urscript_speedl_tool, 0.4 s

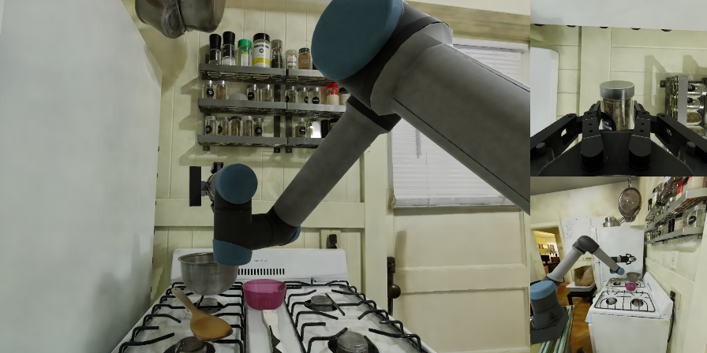R -148 -33 775, -34 0 94, -3 -100 -1, 41. Camera 277, 0 -9 100, 100 -1 0

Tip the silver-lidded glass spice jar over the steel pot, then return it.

speedl(in_tool([-0.020, 0.025, 0.016, 0.00, 0.00, 0.19]), a=5)
rq_move(254)
